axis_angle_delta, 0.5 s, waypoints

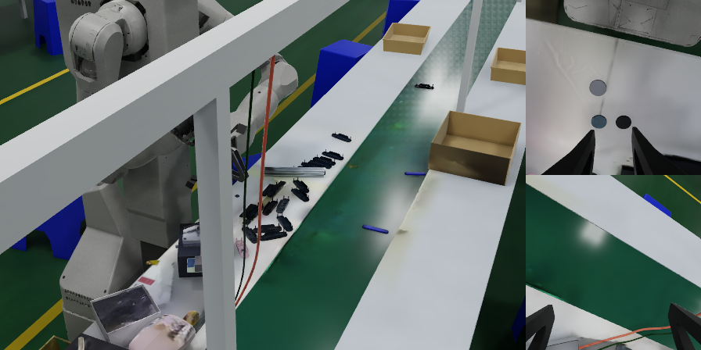R 453 -244 318, 79 1 -61, 32 -86 40, 89. L 261 -51 47, -7 0 -100, -22 97 2, 29. Camera 1150 -1560 1169, -38 78 -49, 90 44 0

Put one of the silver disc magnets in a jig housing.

right position: 0.0 0.0 0.0; gripper: 8.9
left position: -1.1 -2.1 -0.4; rotation: -0.04 -0.35 -0.94 12.6; gripper: 3.0
